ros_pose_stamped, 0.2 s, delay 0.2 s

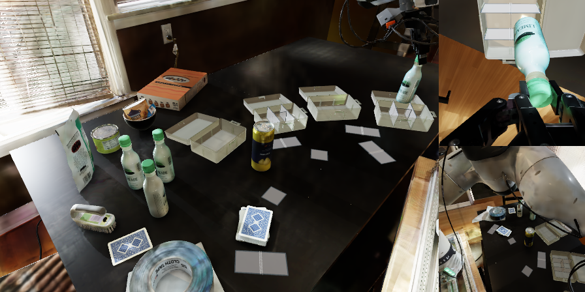R 202 -588 218, -37 -12 -92, 32 -95 0, 28. Camera 195 495 546, 49 -63 -60, -80 -60 -3
pose: {position: {x: 0.2017, y: -0.5879, z: 0.2180}, orientation: {x: 0.967, y: 0.160, z: -0.195, w: 0.031}}
gripper: {position: 0.0277}

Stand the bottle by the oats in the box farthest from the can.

pose: {position: {x: 0.1981, y: -0.5888, z: 0.2149}, orientation: {x: 0.967, y: 0.161, z: -0.195, w: 0.032}}
gripper: {position: 0.0003}
